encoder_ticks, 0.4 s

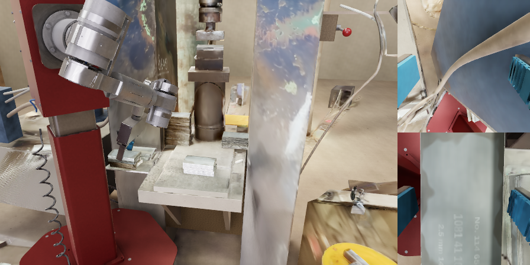R joints 152 -115 -6 43 -92 65 -66, 195 105 35, -24 30 -93, 75 67 2, 74. L joints -46 19 121 122 29 137 -120, 255 454 475, 55 -4 -83, 47 -81 35, 74. Camera -160 -951 550, 52 77 -37, 83 -56 0
3778,736,1977,2537,1006,2783,1294,74,1520,2268,3420,3440,2375,3609,681,74

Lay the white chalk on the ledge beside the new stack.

3813,743,1998,2583,1008,2809,1336,69,1520,2268,3420,3440,2375,3609,681,74
